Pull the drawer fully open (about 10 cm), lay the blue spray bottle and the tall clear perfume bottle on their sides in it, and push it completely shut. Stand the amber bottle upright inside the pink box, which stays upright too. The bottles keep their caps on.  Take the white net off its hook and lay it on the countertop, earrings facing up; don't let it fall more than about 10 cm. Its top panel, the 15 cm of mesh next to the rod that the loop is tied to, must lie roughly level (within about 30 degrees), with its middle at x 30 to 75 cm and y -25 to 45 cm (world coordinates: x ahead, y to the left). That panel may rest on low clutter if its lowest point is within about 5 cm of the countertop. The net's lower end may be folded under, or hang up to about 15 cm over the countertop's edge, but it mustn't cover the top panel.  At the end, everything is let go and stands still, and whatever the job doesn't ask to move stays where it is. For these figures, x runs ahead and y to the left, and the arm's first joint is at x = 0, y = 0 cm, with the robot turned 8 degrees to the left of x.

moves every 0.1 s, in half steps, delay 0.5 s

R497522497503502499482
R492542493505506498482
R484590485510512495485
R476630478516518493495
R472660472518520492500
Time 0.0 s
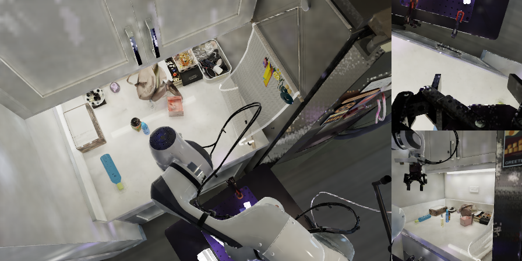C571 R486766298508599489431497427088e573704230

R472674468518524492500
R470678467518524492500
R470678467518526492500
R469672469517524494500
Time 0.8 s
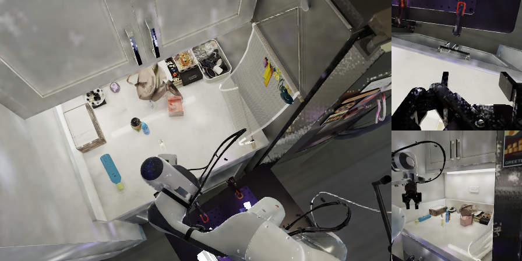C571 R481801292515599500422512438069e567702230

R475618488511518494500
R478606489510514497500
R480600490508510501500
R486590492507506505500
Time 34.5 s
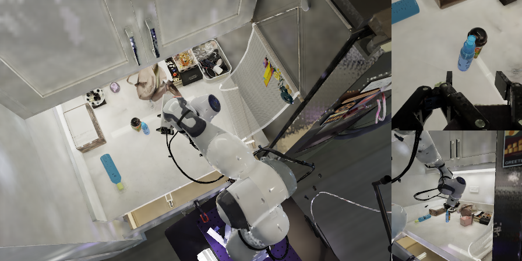C571 R458813369433574506505497600060e539699276

R497504497
hold
R503496497
R504494495
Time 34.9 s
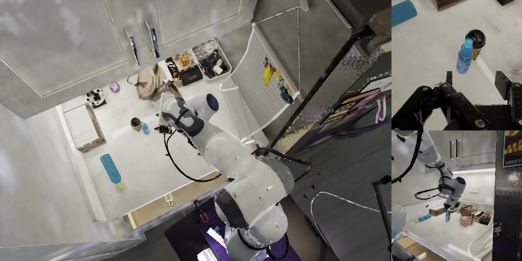C571 R455814370433574506507499600060e538700277

R504494495
R504494495
R503494497
R505494498
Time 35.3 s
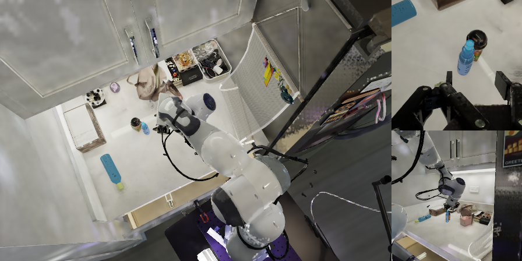C571 R454815370434575505507499600060e536700278

R505494498
R503494497
R503496497
R501500496
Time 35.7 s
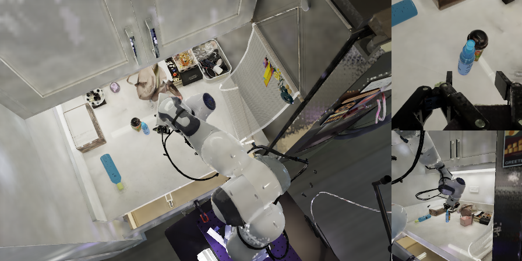C571 R454815370434575505506500600060e536700278

R501502496
R501504496
R501504496
R501504496
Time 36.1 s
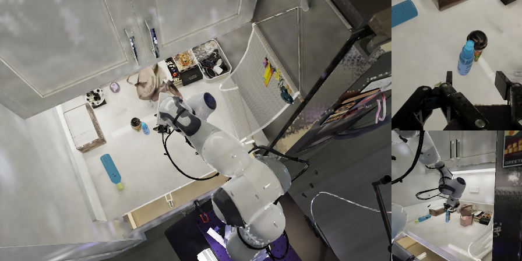C571 R455814370433574505506500600060e536700278

hold
hold
hold
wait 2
R487514501
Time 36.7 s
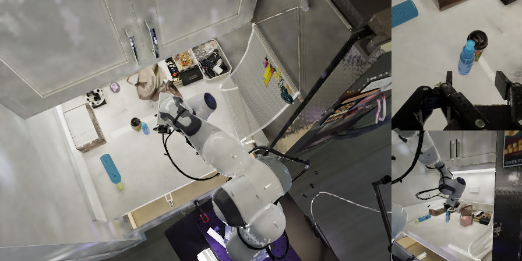C571 R455814370433574504506500600060e536700278

R471530502
R447558505
R427584510
R419596520
R419600531504502495500
R433584534506504496500
R448566535506504496500
R465544534508504497500
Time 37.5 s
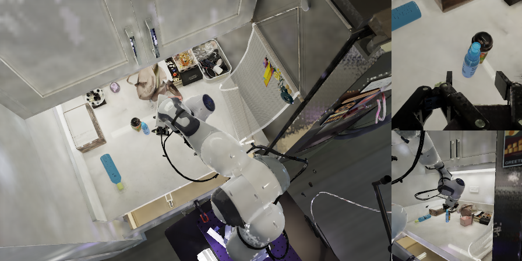C571 R451817367432573502506502600060e533702280

R477528532507504498500
R485518528507504498500
R486514525507504498500
R489514522507502498500
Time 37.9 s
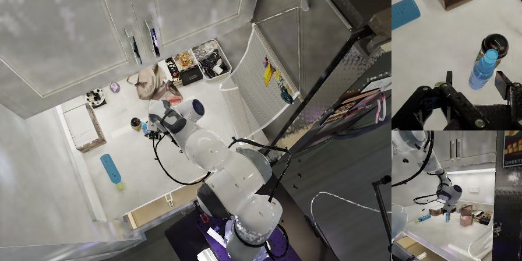C571 R442828367433574501505503600060e525706285

R489514522507502498500
R491516518505502498460
R491514512503502497460
R493510506503500499460
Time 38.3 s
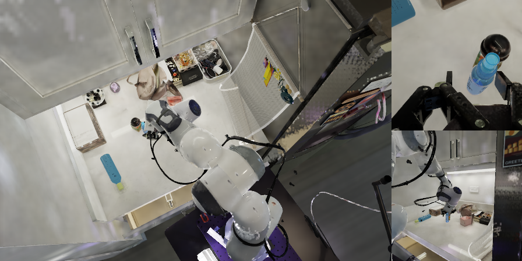C571 R440830368433574501506503600060e522708287

R497504501503500499460
R500498500500500500463
R503496499500500500469
R503496497500500500469
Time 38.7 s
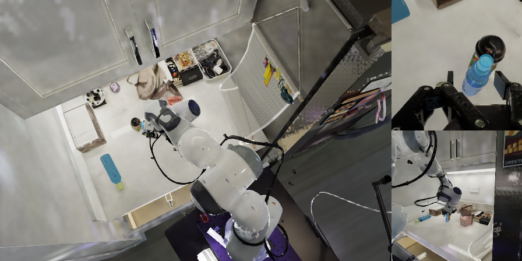C571 R439831371433574504507501600047e521708288

R503496497500500500469
R503496497
R503496497
R503496497
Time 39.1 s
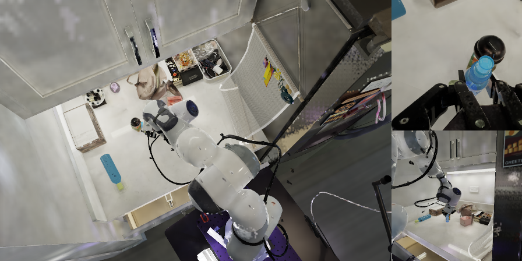C571 R439832371433575505507500600030e520709288

R503496497
R504480495
R505464493
R506450491
R507440488
R510452485
R511470483
R513488484
R512498485
R510502487
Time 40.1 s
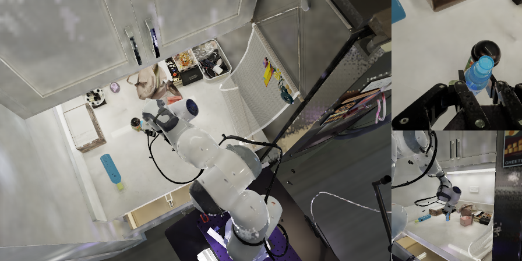C571 R438828372433574506506498600030e521708287

R509500488
R506498490
R505496493
R502496494
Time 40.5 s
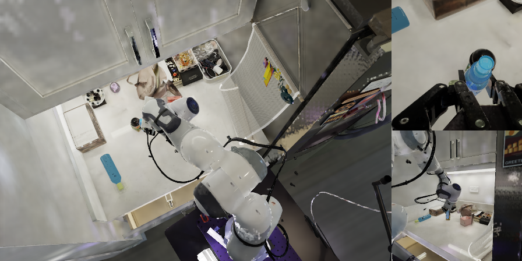C571 R438824371432574506506498600030e524706285

R501496498
hold
hold
hold
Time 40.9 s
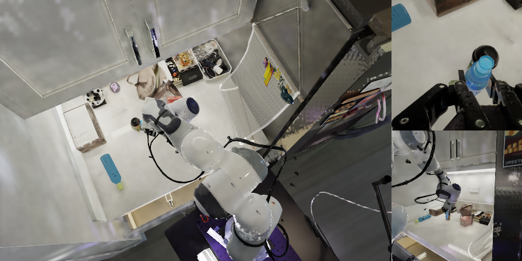C571 R439824370434575505507499600030e524706285

hold
R508500475501488498490
R516498448502476494490
R531492398504452491490
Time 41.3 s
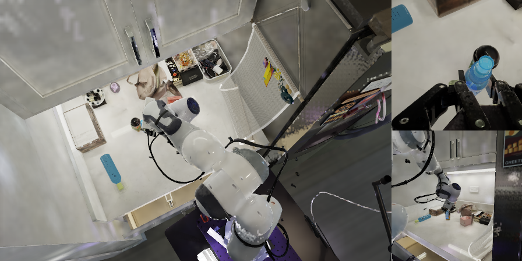C571 R440824370434575505507500600030e525705284

R543484358504434489490
R555478332507422488490
R562472320509416488490
R563472316509416488490
R563472316509416488490
R561474322509418488490
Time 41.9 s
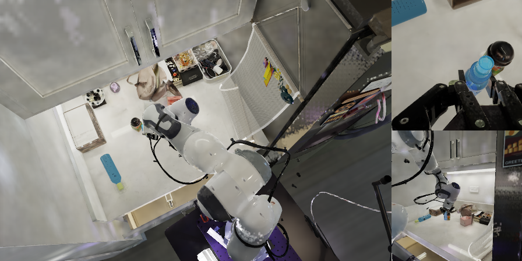C571 R443825360439579495489498599030e528703281

R559474328508418490490
R541480336509414488490
R521486341508410486490
R488496345508400484490
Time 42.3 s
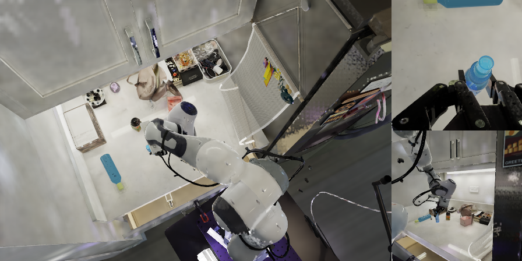C571 R451823335453585475449498586030e538699273

R458506348510392480490
R438512351511386478490
R424516359509384476490
R420526370508388475490
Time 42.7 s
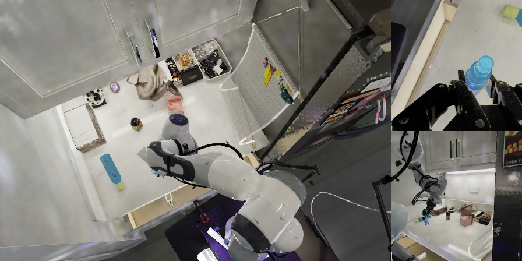C571 R458821309474589463418500557030e546697265

R419534378506392474490
R442564411505418481490
R465588441505442487490
R492610477505466493490
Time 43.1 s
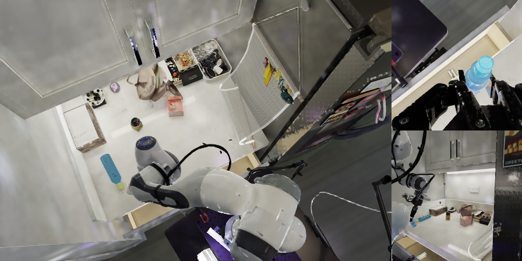C571 R454821285505594465401508507030e542697262

R502622501506480500490
R503626519509486506490
R503624525512488507490
R500614528513490510490
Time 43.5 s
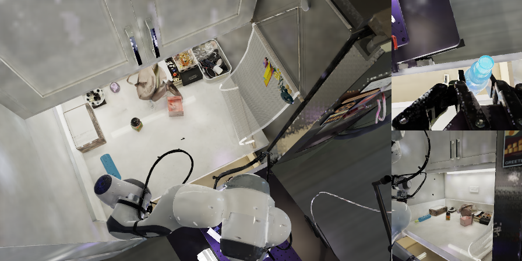C571 R447827267528594480409520464030e529700262

R495604530517492511490
R492588531519494512490
R490576531521494512490
R488568530521494512490
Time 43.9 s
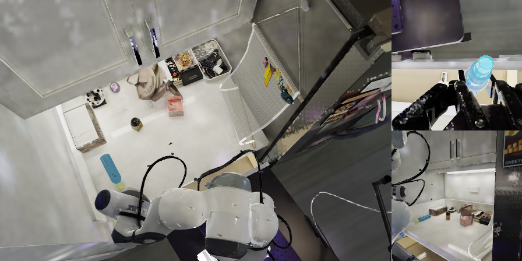C571 R449844269529595489412522458030e519703264

R486562529523494513490
R486560529523494513490
R487560527523494513490
R488558530525494512490
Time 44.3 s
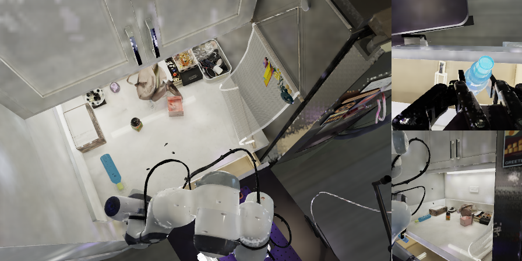C571 R449858274524597500412521457030e513706265

R488558530527494513490
R486556531529492514490
R486556531528492515490
R488560532526492515490
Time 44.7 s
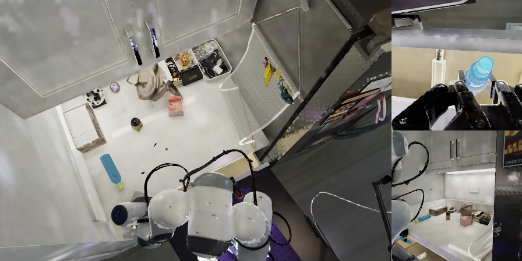C571 R448865279517598514412521457030e508709264

R489562532525494512490
R491570533520494508490
R489576532519496507490
R486578531513496505490
